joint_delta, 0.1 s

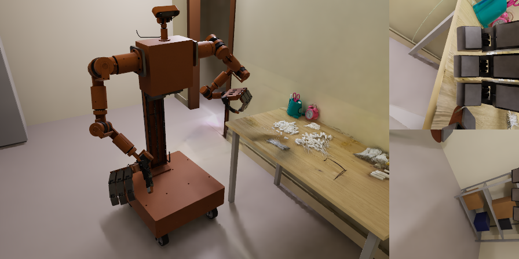R joints 109 -80 -140 -44 -98 93 150, 505 -446 16, 58 15 -80, -16 98 6, 114, tips -129 -30 147, -226 -162 111, -205 -196 107, -176 -221 95. L joints -67 -39 -2 94 110 -128 63, 160 534 56, 18 15 -97, 45 87 21, 5, tips -136 70 117, -104 76 109, -79 100 110, -57 124 98. Torso joints 584. Base. Camera 1588 -909 987, -71 52 -47, 58 81 0

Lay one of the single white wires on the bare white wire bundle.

Rt500500500i501500500m501500501 L493512502518499517501499t500500500i499501500r500500500 B500500500
